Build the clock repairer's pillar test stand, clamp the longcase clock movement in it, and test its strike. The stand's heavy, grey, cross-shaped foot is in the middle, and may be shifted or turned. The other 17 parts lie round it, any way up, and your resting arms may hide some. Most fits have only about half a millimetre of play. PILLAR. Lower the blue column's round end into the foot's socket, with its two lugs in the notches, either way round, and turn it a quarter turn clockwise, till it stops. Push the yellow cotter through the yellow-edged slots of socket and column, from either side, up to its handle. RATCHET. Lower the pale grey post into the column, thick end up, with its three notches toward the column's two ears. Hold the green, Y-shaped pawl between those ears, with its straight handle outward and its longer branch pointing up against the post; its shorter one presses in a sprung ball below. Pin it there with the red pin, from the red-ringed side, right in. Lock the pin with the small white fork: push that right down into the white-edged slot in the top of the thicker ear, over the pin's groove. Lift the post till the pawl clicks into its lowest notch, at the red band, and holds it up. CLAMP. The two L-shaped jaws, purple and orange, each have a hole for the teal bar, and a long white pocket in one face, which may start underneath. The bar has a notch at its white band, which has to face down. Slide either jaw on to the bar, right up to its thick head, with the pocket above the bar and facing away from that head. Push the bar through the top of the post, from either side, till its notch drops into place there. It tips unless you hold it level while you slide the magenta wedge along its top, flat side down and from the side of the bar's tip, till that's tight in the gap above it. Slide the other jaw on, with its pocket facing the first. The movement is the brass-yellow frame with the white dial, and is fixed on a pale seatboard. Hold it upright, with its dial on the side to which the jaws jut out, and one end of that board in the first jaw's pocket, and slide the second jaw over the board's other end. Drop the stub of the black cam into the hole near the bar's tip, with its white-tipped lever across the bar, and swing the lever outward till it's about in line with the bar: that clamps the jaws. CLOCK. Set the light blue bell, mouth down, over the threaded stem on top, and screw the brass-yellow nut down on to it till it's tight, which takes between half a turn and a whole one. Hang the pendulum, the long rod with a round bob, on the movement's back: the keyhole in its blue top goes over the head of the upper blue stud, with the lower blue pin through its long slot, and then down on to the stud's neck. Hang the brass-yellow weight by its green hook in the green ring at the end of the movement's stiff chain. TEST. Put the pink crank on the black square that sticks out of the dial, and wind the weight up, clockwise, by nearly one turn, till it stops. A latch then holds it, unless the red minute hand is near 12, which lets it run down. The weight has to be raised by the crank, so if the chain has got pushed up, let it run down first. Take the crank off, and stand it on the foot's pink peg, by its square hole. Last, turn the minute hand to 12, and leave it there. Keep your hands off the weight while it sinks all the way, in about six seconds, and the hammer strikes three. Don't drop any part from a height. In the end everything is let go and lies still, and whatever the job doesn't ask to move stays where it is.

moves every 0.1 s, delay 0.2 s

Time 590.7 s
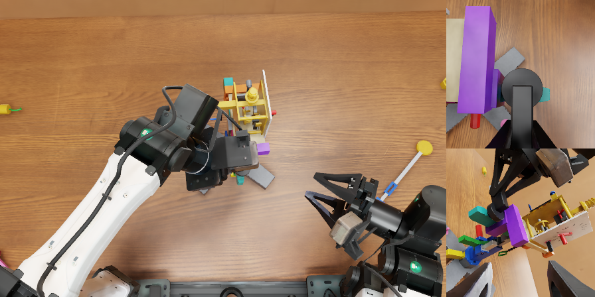C570 R539667294412507548521417552044 L502676304549587508512502401014

L496511500
L497509499
L497506500
L497504500
L497503500
L498503500
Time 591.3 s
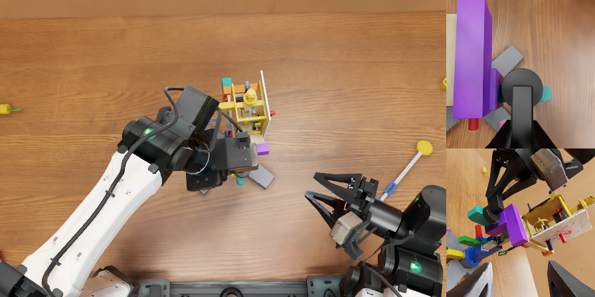C570 R539667294412507548521417552044 L502678304549587506511501401014

L498502500
L498502500
L498501500
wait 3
L500501498500494500490
L502500496500489499490
L502500495500481499490
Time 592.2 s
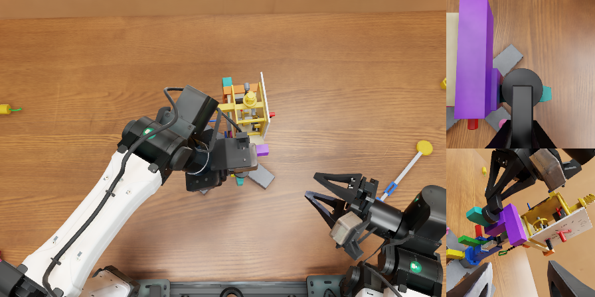C570 R539667294412507548521417552044 L502678304548587506511501401014

L501500495501476500490
L500500495500473501490
L500500495499472500490
L501500495499471500490
L501500495499471499490
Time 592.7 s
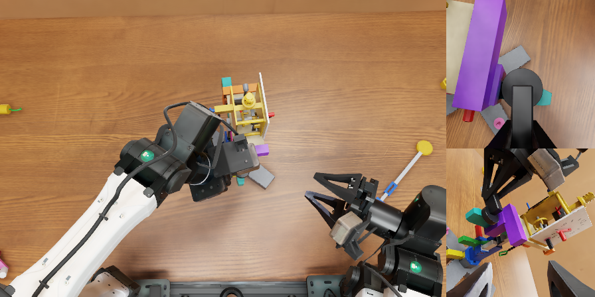C570 R539667294412507548521417552044 L502679303547586518532503405014

L501500496499470499490
L501500496499470498490
L501500496500470498490
L502500497500470498490
L501501497500470498490
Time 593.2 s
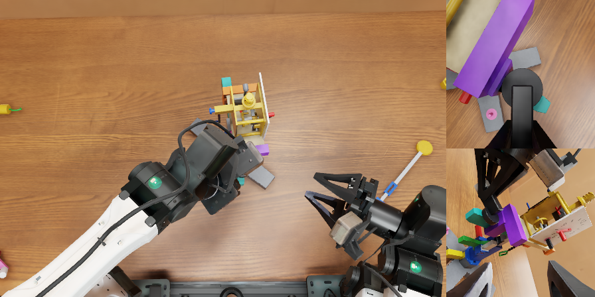C570 R539667294412507548521417552044 L503679301539586533560503420014

L501501497500470498490
L502501497500470497490
L502501498500470497490
L503500499500469497490
L504499499500469497490
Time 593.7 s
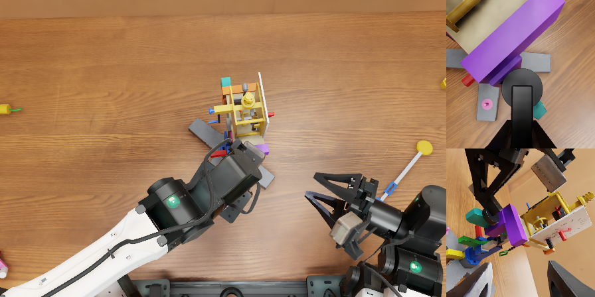C570 R539667294412507548521417552044 L505679300527585546582504444014

L504500500501469496490
L504500500501469496490
L504500500501469495490
L504500501501469495490
L504500500501469495490
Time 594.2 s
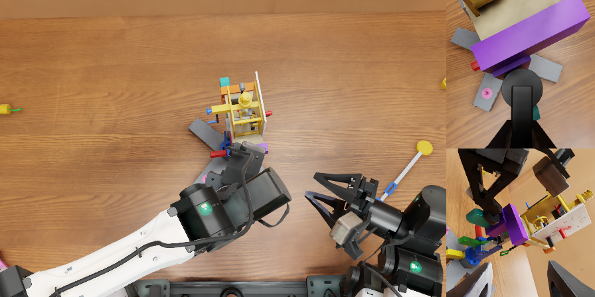C570 R539667294412507548521417552044 L506679299511584553596505473014

L505501500502468495490
L505501501502470494490
L504501501502471494490
L503501500502479494490
L503501499501486495490
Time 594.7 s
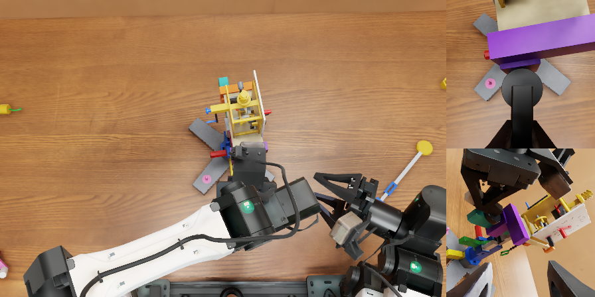C570 R539667294412507548521417552044 L508679299494583555600504504014

L502501499501492496490
L502501499500495497490
L502501499500496498490
L502501499500497499490
L502501499
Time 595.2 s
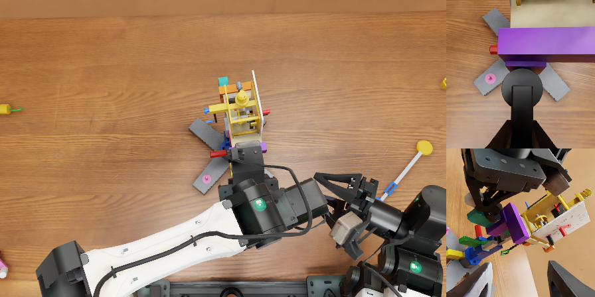C570 R539667294412507548521417552044 L508679299490583555598500517014

L502501499
hold
hold
hold
hold
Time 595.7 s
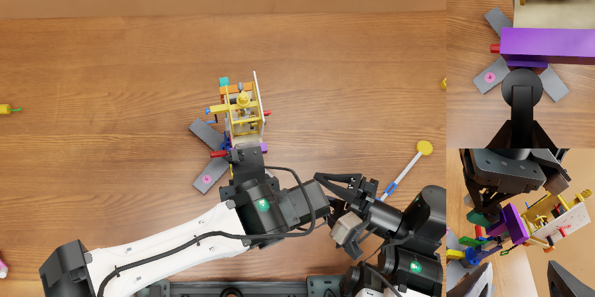C570 R539667294412507548521417552044 L509679299489583555598499520014

R510501510497506499534 L500500500
R519501521494513498534 L499500500
R529501531492518496515 L499500500500500500514
R534500534491521495500 L499500500500500500512
R527500526494516495500 L499499500500500500509
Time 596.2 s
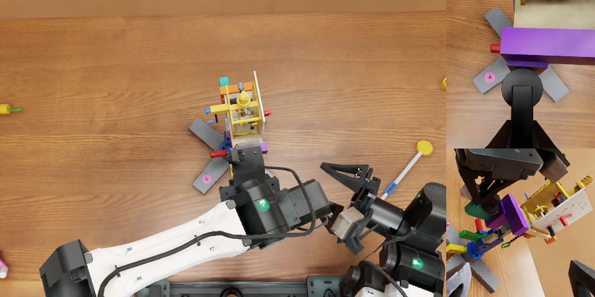C570 R542668297415510552525421556077 L509679299489583555598499520015

R529502524494516494500 L499495503
R534503526492518494500 L499494503
R530502522494515494500 L499494503
R533504520493515494500 L499494503
R537505520491517494500 L499494503
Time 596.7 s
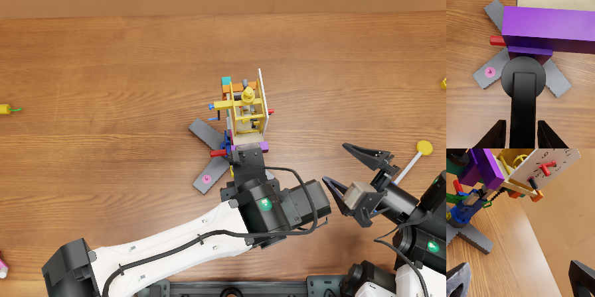C570 R553670307429521567534427559078 L509681298489584553598501520025

R533503518493514494500 L499494503
R535505516492514494500 L499492500
R539508515491515494500 L500489497
R535506513493513493500 L502488496
R537507511491513493500 L505479492502500497500
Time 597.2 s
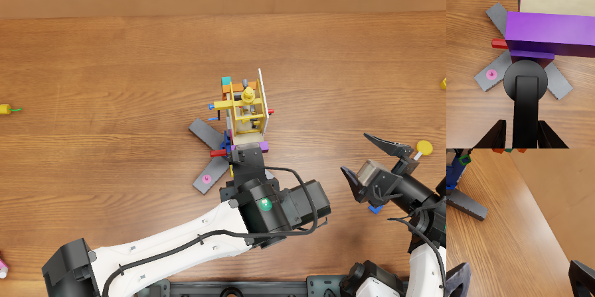C570 R565674313443534575543435562078 L508680298487584553598502520025

R541509510489514494500 L508472487502500496500
R538508509491513494500 L510473487502500496500
R539510506490513494500 L509482493502500495500
R541512503488513494500 L507491497501499496500
R538510503490511494500 L505495498501500497500
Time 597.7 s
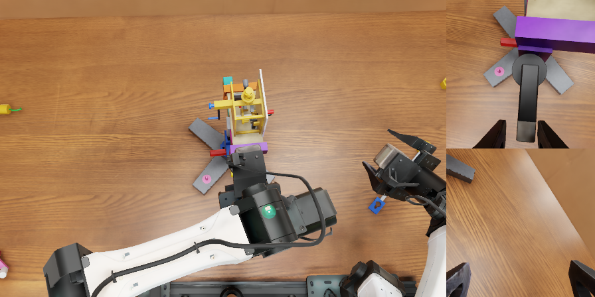C570 R578680317458548577551442564078 L508674295486583554598503520025

R540511500489511494500 L506495498
R542513497488511494500 L506496498
R540512497489510495500 L505496498
R539513494488510495500 L504496499
R541514491486510495500 L503496499
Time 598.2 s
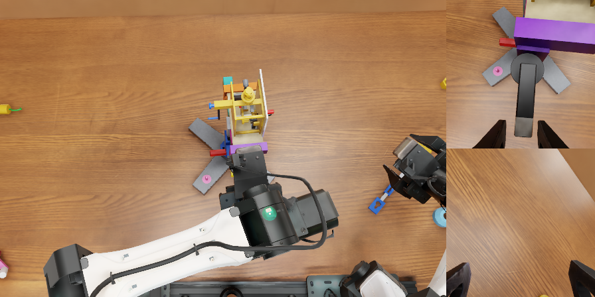C570 R592686316471562573559451565078 L508673294487583554598502520025

R539513491487509495500 L502498500
R539515488486509496500
R540517484485509497500
R538516485486508497500
R537516482486507497500
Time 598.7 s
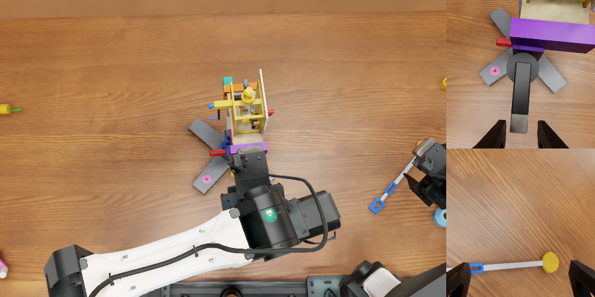C570 R606693313481575563566462565078 L509672294488583555598500520025

R536516478485507497500
R535516478485507498500
R534517475485506499500
R534518472484505500500
R532517472484505500500
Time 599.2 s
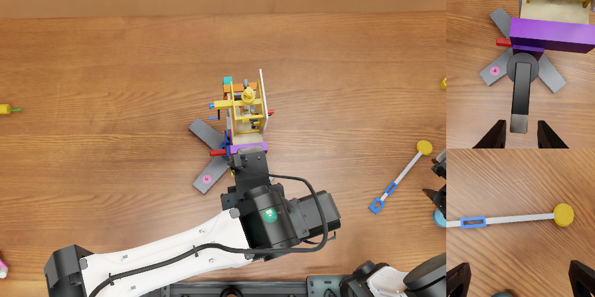C570 R618700305486586549573476564078 L509672294488583555598500520025

R529516471485504500500
R526514472486503500500
R523513474488502500500
R519511478489501500500
R514507484492501500500
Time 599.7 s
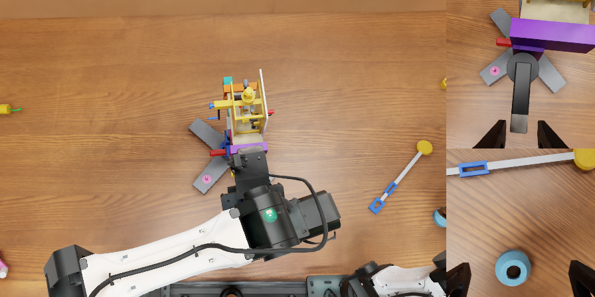C570 R628708295486593532578491562078 L509672294488583555598500520025

R512508488494501500500
R509509491495501500500
R508509492496500500500
R508509494497500500500
R508509494497501500500
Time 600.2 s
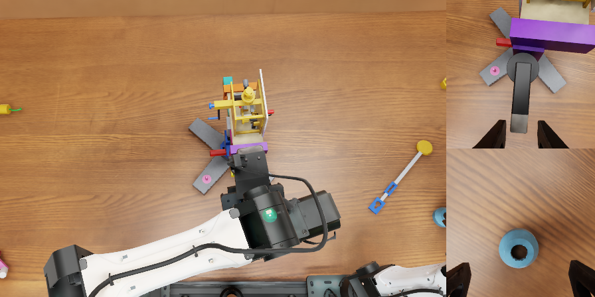C570 R631711290484596524579497561078 L509672294488583555598500520025

R507510494497501500500
R508510494497501500500
R506508494
R505506495
R505504496
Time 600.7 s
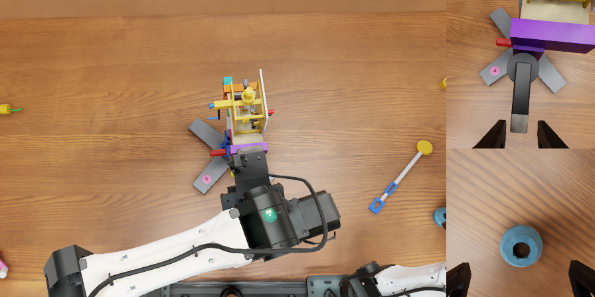C570 R631714289483596522579500561078 L509672294489583555598500520025

R505503497
R505503497
R504503497
R504501499
R503500500
R502499501
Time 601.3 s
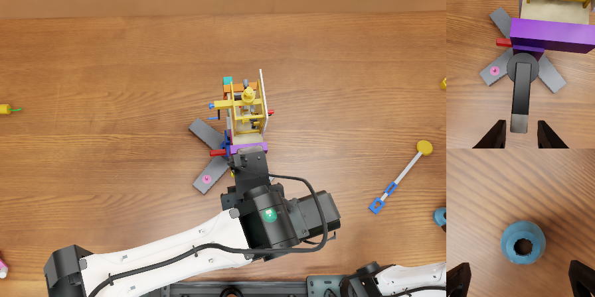C570 R632715287483596520580501560078 L509672294489583555598500520025

R502499501
R502499501
hold
hold
hold
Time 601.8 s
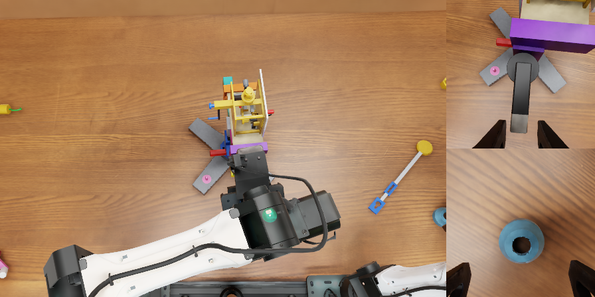C570 R632715287483597520580501560078 L509672294489583555598500520025

hold
R498508502
R497515504
R493517503
R486519501498500504500
R484519500498501504500
R484518500498501504500
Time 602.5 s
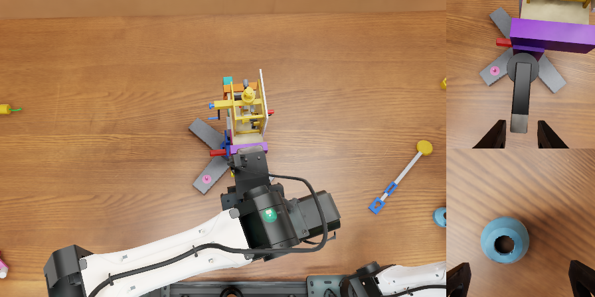C570 R636718289487597522580497560078 L509672294489583555598500520025

R483516500498500505500
R483513500498500505500
R484513501498500504500
R484514501498500504500
R483515501498500504500
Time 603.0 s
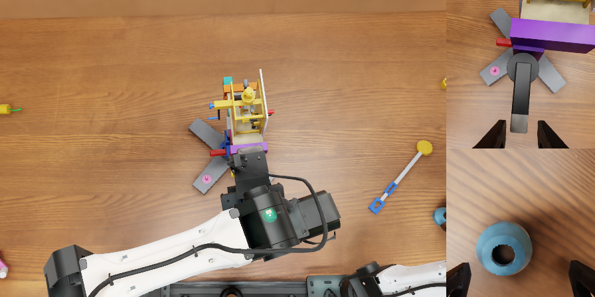C570 R635722289488597522580497560078 L509672294489583555598500520025

R483513500498500504500
R483510499498500504500
R484508499498500504500
R485507499498500504500
R485507499498500504500
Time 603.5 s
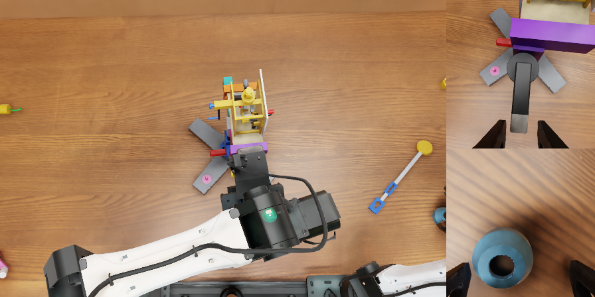C570 R635724290488597522580496560078 L509672294488583555598500520025

R485507499498500504500
R489505499499500503500
R494503499
R497501500
hold
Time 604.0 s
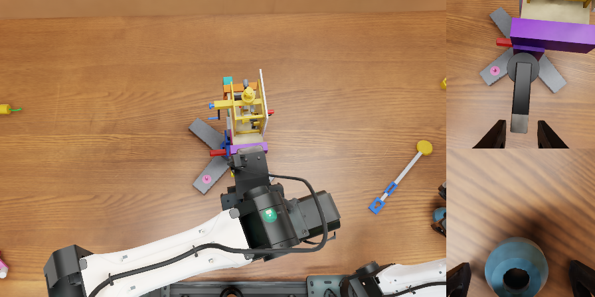C570 R631726290485597521580500560078 L509672294488583555598500520025

hold
hold
hold
R500500500500500500460
R500500500500500500460
R500500500500500500460
